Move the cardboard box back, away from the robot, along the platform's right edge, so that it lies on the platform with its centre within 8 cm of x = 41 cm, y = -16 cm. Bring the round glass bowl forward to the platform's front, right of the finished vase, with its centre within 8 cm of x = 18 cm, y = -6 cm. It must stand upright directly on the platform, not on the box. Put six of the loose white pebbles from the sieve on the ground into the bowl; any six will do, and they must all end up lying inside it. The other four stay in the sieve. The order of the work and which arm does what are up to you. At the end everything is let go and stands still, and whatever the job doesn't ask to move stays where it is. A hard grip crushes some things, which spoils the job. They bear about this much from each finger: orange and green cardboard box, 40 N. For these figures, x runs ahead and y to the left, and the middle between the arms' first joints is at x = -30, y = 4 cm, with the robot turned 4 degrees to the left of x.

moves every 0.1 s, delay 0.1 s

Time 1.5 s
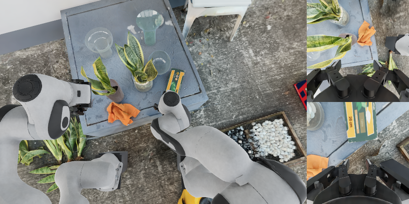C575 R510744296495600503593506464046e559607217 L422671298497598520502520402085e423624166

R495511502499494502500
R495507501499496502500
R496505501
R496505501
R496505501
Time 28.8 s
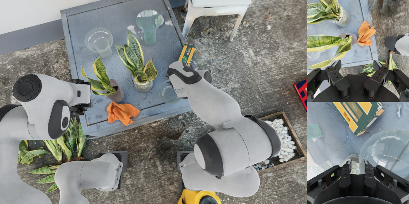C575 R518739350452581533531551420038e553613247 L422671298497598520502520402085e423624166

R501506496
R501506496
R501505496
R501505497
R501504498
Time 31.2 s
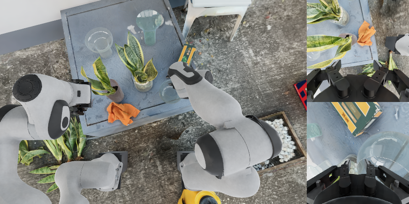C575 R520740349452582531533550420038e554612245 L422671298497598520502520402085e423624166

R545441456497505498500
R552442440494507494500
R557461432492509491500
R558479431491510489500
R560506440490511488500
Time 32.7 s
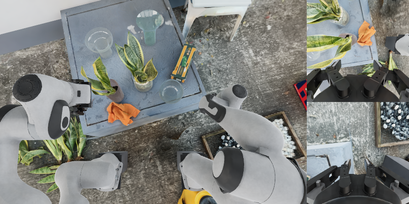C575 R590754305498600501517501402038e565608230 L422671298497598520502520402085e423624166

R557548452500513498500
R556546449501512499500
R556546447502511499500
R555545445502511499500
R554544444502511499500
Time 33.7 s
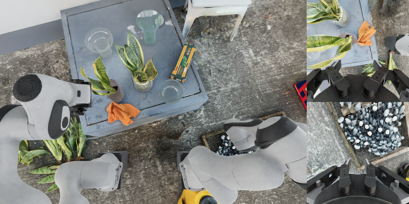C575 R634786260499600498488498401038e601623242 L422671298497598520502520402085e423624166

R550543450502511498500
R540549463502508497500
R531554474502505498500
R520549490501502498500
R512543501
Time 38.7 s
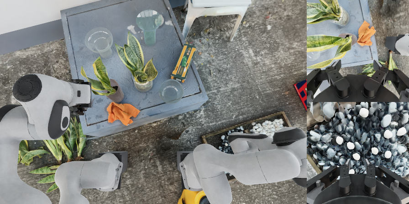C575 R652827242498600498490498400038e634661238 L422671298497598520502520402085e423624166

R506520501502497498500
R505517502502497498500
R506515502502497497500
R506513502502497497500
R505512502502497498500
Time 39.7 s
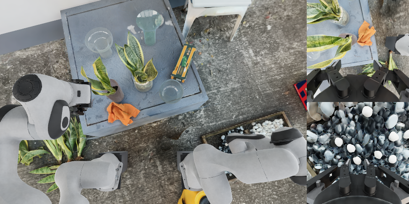C575 R653832242500600499493499400038e636667238 L422671298497598520502520402085e423624166

R501498500
R501496500
R500496500
R500496500
R499496500
R499496500
R499496501
R499496501
R498497500
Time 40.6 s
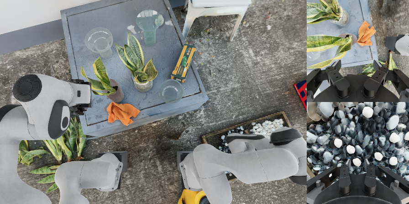C575 R654832242501600500494500400038e636668238 L422671298497598520502520402085e423624166

R497497500
R496498500
R497498500
R498499500
hold
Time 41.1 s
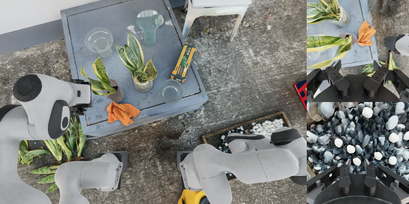C575 R653832242501600500494500400038e636667238 L422671298497598520502520402085e423624166

hold
hold
hold
R500501501500500501462
R500501500500500501462
R500501500500500501464
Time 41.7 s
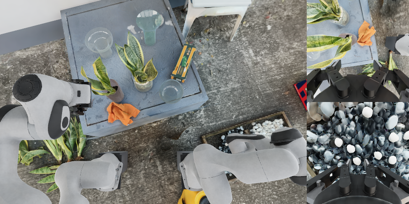C575 R653832242501600500494500400029e636667238 L422671298497598520502520402085e423624166

R501500500500500500479
R501500500501500500480
R501500501501500500480
hold
hold
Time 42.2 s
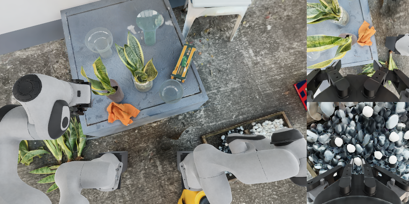C575 R653831242500600500494500400020e636667237 L422671298497598520502520402085e423624166

hold
hold
R501490500
R501479500
R496456505
R489437509
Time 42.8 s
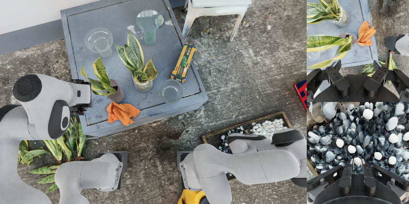C575 R654828243501600501494501400020e634662237 L422671298497598520502520402085e423624166

R475426523
R463423535
R451429549
R443437557498502500490
R440443559497503500490
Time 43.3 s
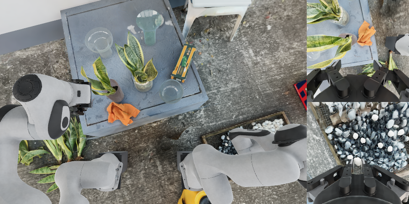C575 R644804256500600502497502400020e620641242 L422671298497598520502520402085e423624166

R440447558497504500490
R441448555498504499490
R442448552499504499490
R442447550499504499490
R441447548500504499490
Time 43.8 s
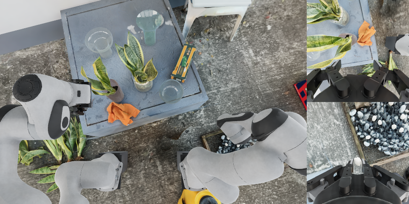C575 R624788278500600500497500400020e598625251 L422671298497598520502520402085e423624166

R440447547500504499490
R439447546500505499490
R437448544501505499490
R436448543501504499490
R435449540501503499490
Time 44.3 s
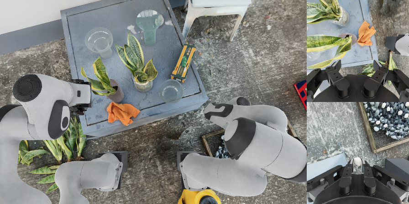C575 R601769298500600499496499400020e573613245 L422671298497598520502520402085e423624166

R436450538501503500490
R435451539501503500490
R433451541
R431452541
R429453540
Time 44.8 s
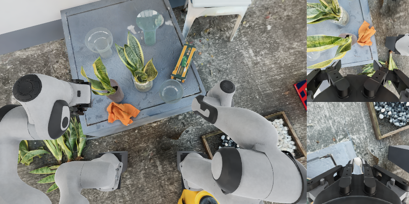C575 R576751312501600500496500400020e562608230 L422671298497598520502520402085e423624166

R426454538
R425455536
R422456534500503502490
R420456533500503502490
R423463529500503503490
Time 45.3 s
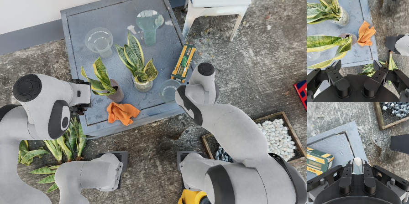C575 R547731326503600500496501400020e557607224 L422671298497598520502520402085e423624166

R427470526499503503490
R440491521499503504490
R450511518498504504490
R465528514497504504490
R475536511497504504490
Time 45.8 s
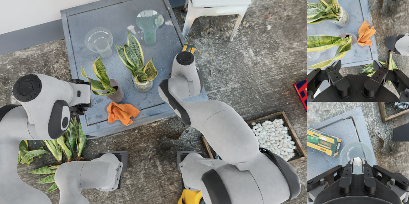C575 R529723331504600502496502400020e555608226 L422671298497598520502520402085e423624166

R482533511499503504490
R485527510500503503490
R486517509501503503490
R487510508501503502490
R488506508501502502490
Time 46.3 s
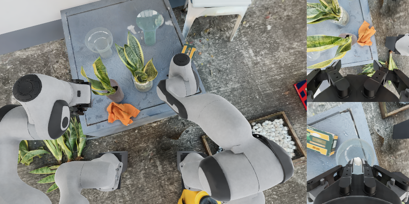C575 R527731332502600499496499400020e554609233 L422671298497598520502520402085e423624166

R488505508501502502490
R488505507501502502490
R488505507501502502490
R489506506501502502490
R492505505
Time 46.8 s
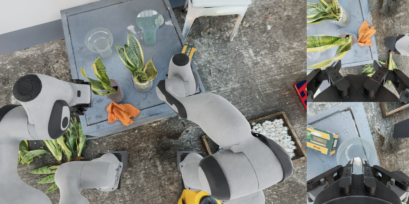C575 R525732333502600500495500400020e554609234 L422671298497598520502520402085e423624166

R496504503
R499502502
hold
R501498500
R500498499
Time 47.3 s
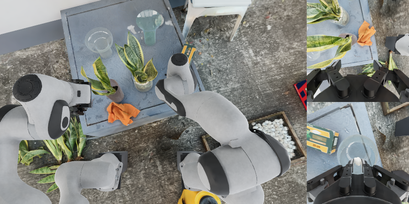C575 R524733334501600500494500400020e554609237 L422671298497598520502520402085e423624166

R499498498
R499498498
R499498498
R500498498
R501498498
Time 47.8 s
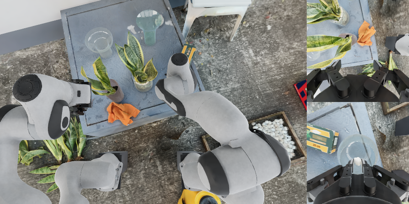C575 R524733334500600500493500400020e554609237 L422671298497598520502520402085e423624166

R501498498
R501498498
R501498498
R501498498
R502499498
R502500498
R502501498
R501501497
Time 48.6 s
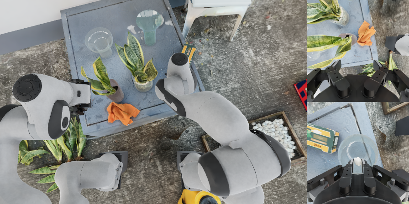C575 R524732334500600500493500400020e554609236 L422671298497598520502520402085e423624166

R501501498
R501500498
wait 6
R500508500
R500516500
R500526501
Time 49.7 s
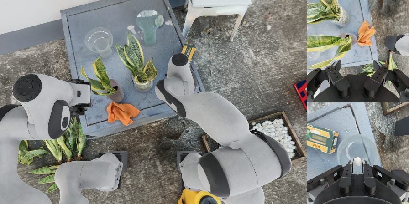C575 R524733333500600500494500400020e554609236 L422671298497598520502520402085e423624166

R499532504
R498535506
R498533508
R498529509
R499524509
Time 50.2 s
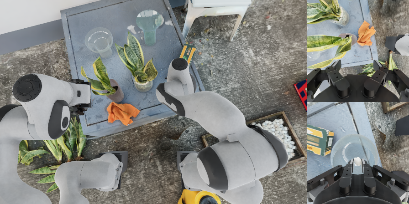C575 R524742332499600499493499400020e554610240 L422671298497598520502520402085e423624166

R499520509
R500518508
R500517508
R500518508
R500518508
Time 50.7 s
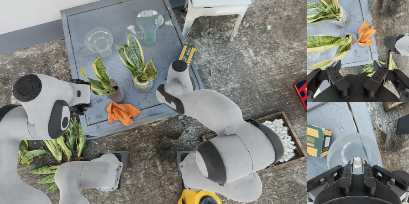C575 R524746332499600498493498400020e554611244 L422671298497598520502520402085e423624166

R500516508
R500513508
R499510508
R499508508
R499507507
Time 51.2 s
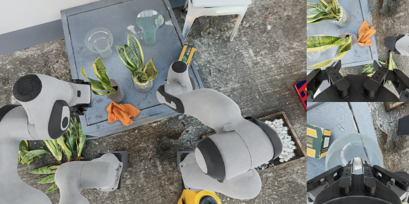C575 R524748333499600499494499400020e554612246 L422671298497598520502520402085e423624166

R498505505
R498503504
R498500504
R499499503
R500498502
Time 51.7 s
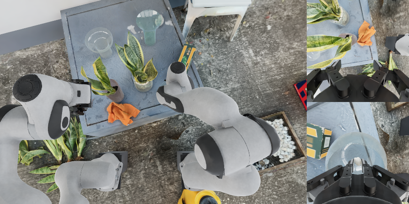C575 R524750334500600500494500400020e554613248 L422671298497598520502520402085e423624166

hold
hold
R501500498
R500500498
R500500498
R500500498
R501500498
R501500498
R501500498
R501500498
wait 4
R500499499500500500514
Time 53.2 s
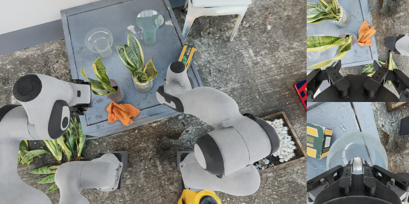C575 R524750334500600500494500400020e553613248 L422671298497598520502520402085e423624166

R500499500500500500507
R500499500500500500507
hold
hold
hold
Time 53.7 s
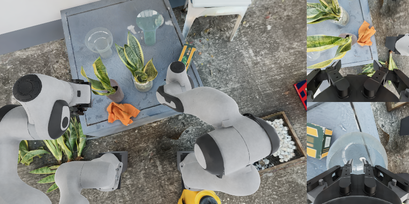C575 R524750334500600500494500400027e553613248 L422671298497598520502520402085e423624166

hold
hold
hold
hold
R500487500
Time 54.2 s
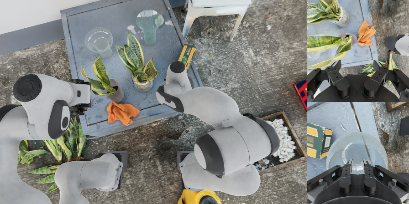C575 R524750334500600500494500400027e554613247 L422671298497598520502520402085e423624166

R500476500
R501451500
R501431500
R507429496
R513435492
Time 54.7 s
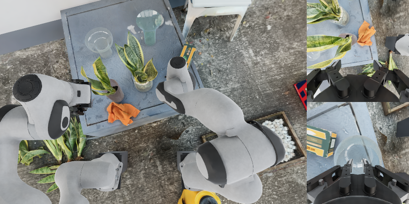C575 R526735335503600499493500400027e554610239 L422671298497598520502520402085e423624166

R529462485500497503500
R543486480500495504500
R560515474499494504500
R570534468499494504500
R574544465500494504500
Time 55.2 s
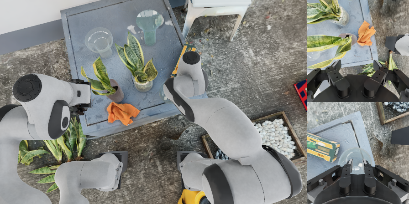C575 R543728329504600498498498400027e557608227 L422671298497598520502520402085e423624166

R573546464502494504500
R572545462502494503500
R570543461503493503500
R570542459503493502500
R570543458503493501500
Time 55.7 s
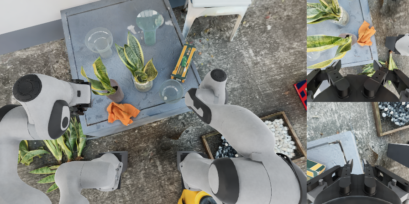C575 R572745315501600498505498400027e562608227 L422671298497598520502520402085e423624166

R570545456502492500500
R569547454502492500500
R568549452501492499500
R568550450501492499500
R566550448501492499500
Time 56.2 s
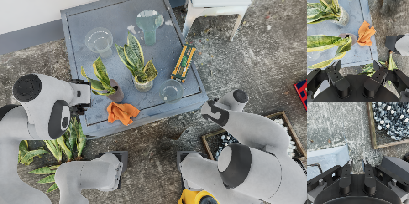C575 R596758298500600499513499401027e568609231 L422671298497598520502520402085e423624166

R565551446501493499500
R563551442501493499500
R562551439500494499500
R560551437499494499500
R559550437500494499500
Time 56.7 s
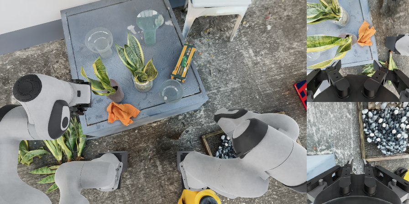C575 R621776273500600500523500403027e584616242 L422671298497598520502520402085e423624166

R557550437500494499500
R555551436501494499500
R553551435501494499500
R551551435501493499500
R549552437501493499500
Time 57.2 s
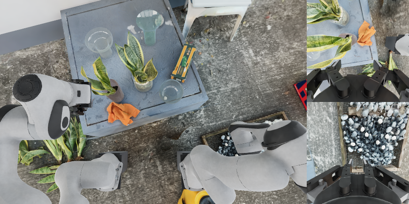C575 R640790249500600499529499404027e607626239 L422671298497598520502520402085e423624166

R548553438501493499500
R541559450501494499500
R533564462501495499500
R522560479501496498500
R514554492501497498500
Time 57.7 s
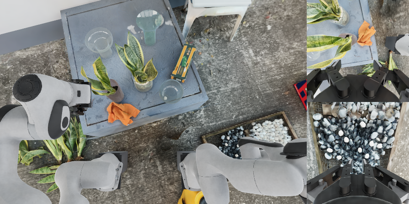C575 R655809227498600499534500406027e627643226 L422671298497598520502520402085e423624166

R509541500501498498500
R507529502501498498500
R508517502501498497500
R507509502501498497500
R506505501501499497500
